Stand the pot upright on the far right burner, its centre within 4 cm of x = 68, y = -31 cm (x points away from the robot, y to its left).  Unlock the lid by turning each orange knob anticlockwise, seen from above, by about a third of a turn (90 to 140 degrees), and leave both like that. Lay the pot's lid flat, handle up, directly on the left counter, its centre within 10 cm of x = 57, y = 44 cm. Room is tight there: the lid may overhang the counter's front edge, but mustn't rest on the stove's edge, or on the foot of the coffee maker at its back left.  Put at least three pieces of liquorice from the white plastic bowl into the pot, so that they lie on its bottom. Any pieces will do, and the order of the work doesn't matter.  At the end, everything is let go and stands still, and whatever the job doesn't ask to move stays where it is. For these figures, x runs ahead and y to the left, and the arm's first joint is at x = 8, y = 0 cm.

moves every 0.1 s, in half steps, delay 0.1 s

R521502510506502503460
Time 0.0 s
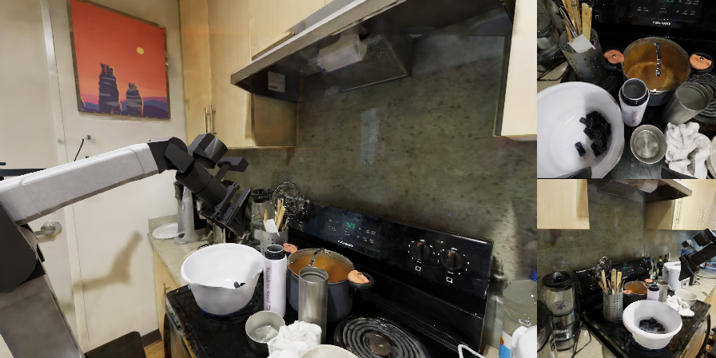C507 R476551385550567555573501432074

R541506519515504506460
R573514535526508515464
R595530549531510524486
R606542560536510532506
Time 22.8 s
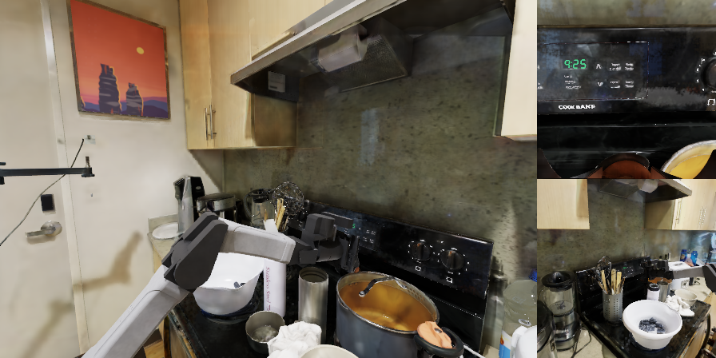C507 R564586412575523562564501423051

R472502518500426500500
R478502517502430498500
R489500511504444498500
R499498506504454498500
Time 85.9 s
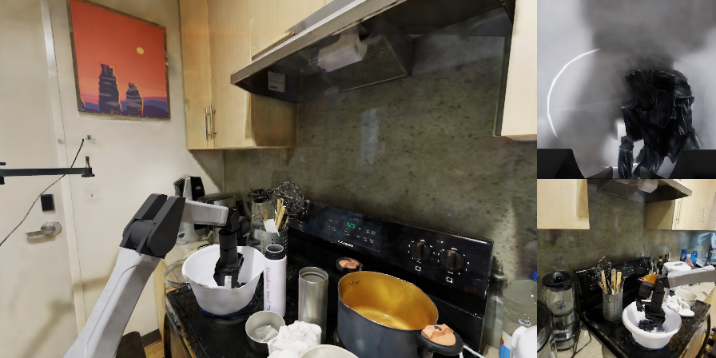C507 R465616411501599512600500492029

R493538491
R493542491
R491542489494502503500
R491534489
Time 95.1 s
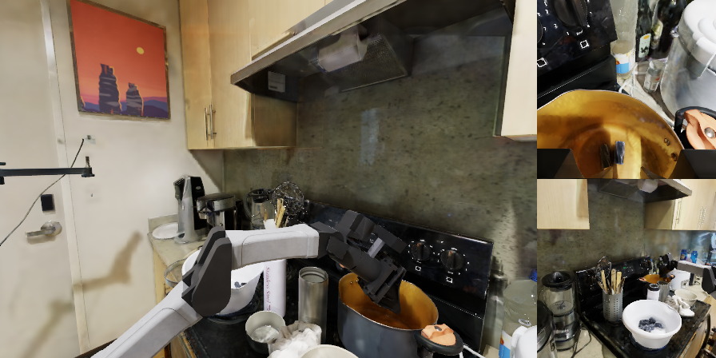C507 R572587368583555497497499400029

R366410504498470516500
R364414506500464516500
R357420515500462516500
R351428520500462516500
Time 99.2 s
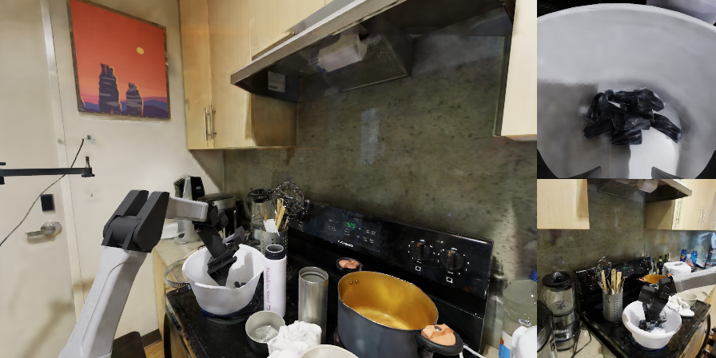C507 R462613423550587502504500400053

R522542497
R525532493
R525526493
R525524491
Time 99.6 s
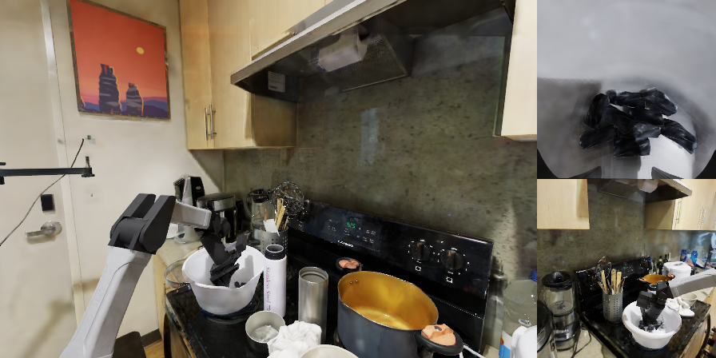C507 R464618424550587502504500400053

R523526489
R523528489
R519520490
R515514488
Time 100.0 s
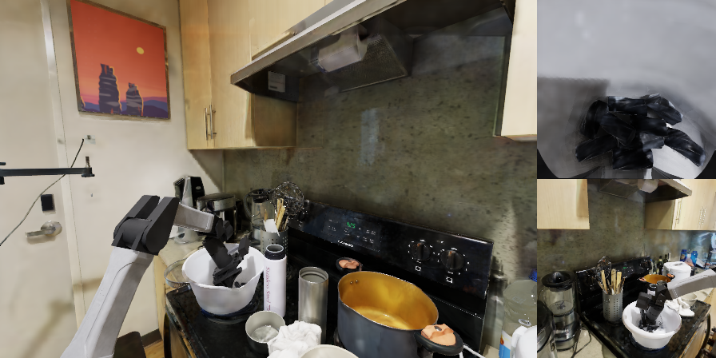C507 R466622424550586501504499400053

R511508491
R511506493
R511504493
R511506493
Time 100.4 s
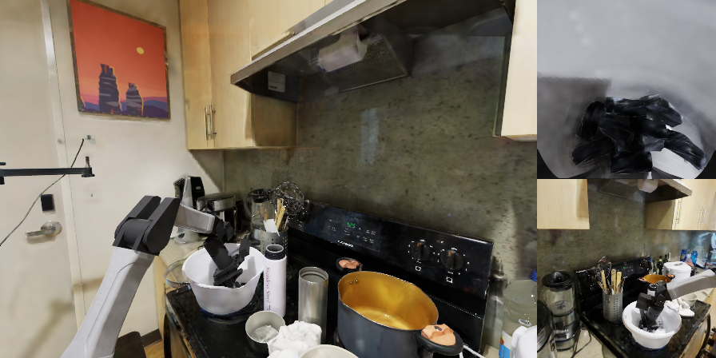C507 R466622423550587501504499400053

R509504495
R504504498
hold
R496500502
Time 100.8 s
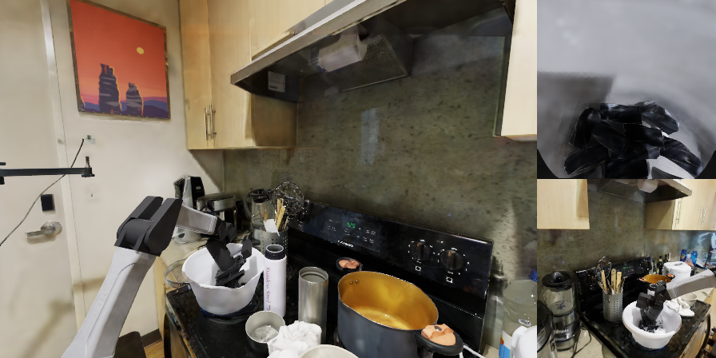C507 R468623422550587500504497400053

hold
hold
hold
R504498502
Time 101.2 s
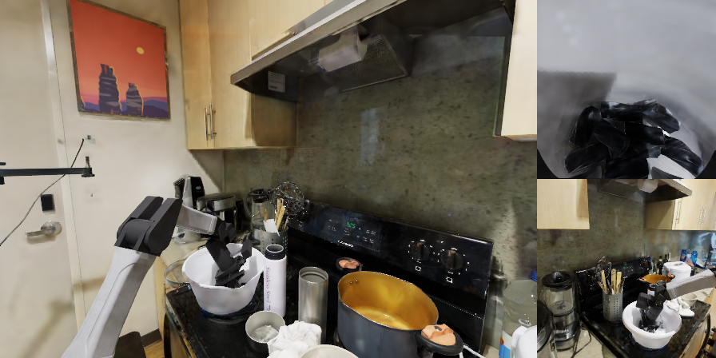C507 R467623422549587500505498400053

R508498501
R508498501
R508498501
R508496501502502500460
R508498501502502500460
R508496501502502500460
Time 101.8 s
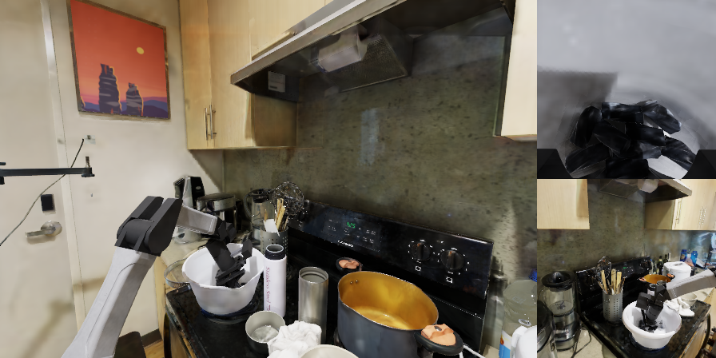C507 R468623422549587500505498400039

R506496501500502500462
R506496501500502498462
R506496503502502498462
R502470504
R500444502
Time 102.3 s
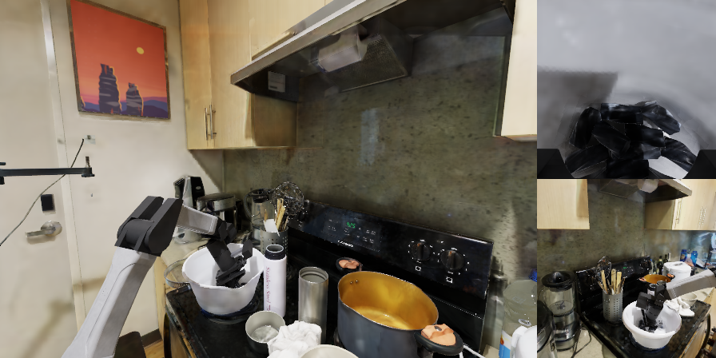C507 R468623422548588500504497400039

R499412506
R495390513506500497490
R494376515509498495490
R492370513511496493490
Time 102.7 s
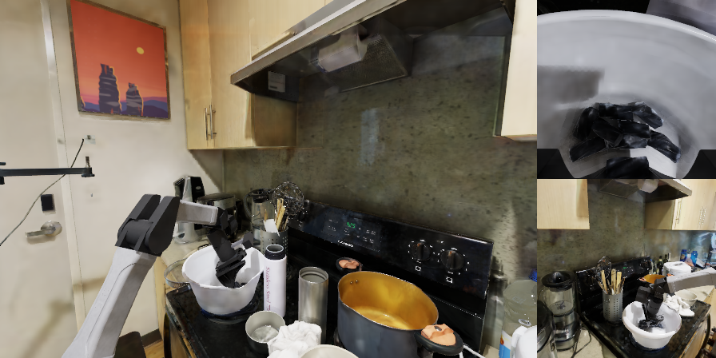C507 R468611421547588496504494400039

R482360498511488491490
R476344489513482488490
R492338465514474484490
R508334447516470482490
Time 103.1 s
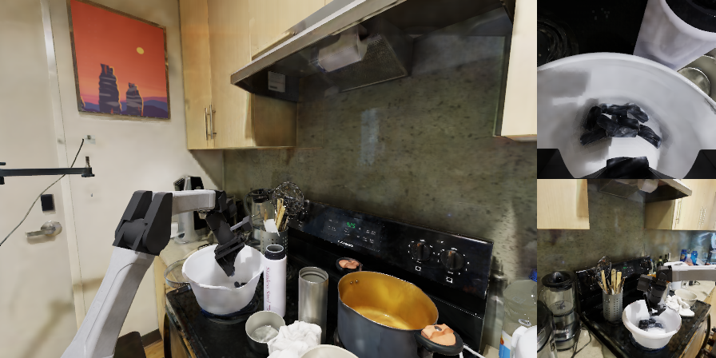C507 R467595418548588499509494401038

R542362414514468480490
R573400386506470481490
R593440366498472486490
R591464366495468489490
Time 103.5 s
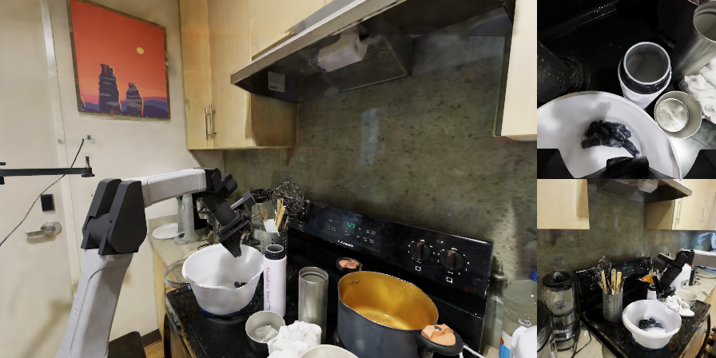C507 R480576404557581513519502402038

R588476379495466491490
R585476385497466488490
R590480396499470488490
R591484402499474488490
